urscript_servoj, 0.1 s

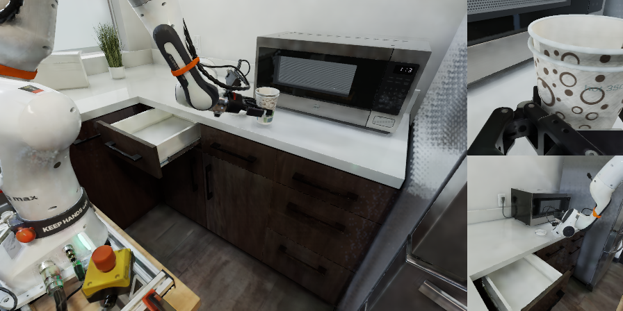R joints 21 28 -17 -120 -120 129 -24, 700 -97 75, 73 -65 -22, -67 -75 0, 72. Camera -44 -509 405, 66 51 -55, 62 -78 2
servoj([0.3589, 0.4951, -0.3020, -2.0892, -2.0972, 2.2435, -0.4159])
rq_move(45)

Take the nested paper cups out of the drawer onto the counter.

servoj([0.3560, 0.5226, -0.2977, -2.0872, -2.1452, 2.2435, -0.3453])
rq_move(47)
